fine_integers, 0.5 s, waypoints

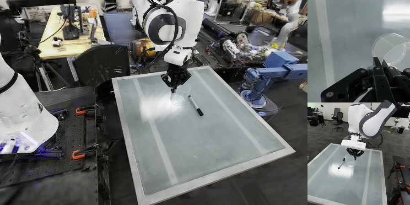R 550 30 114, 0 0 -100, 100 1 0, 4. Camera 290 -429 548, 25 66 -71, 96 -29 7
54975,3012,11382,22090,22315,-2,442

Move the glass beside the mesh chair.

57859,16911,10884,22171,22321,39,3
